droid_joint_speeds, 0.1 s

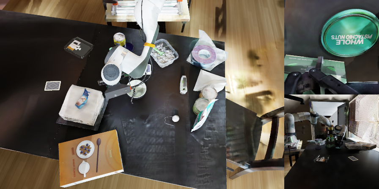R joints 13 79 -47 -61 32 102 135, 616 -221 23, -43 -17 -89, 36 -93 0, 88. Camera 1186 -33 950, -46 0 -89, -1 100 0

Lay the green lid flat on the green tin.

[0.00, -0.01, 0.01, 0.00, -0.01, 0.00, 0.00, 0.00]
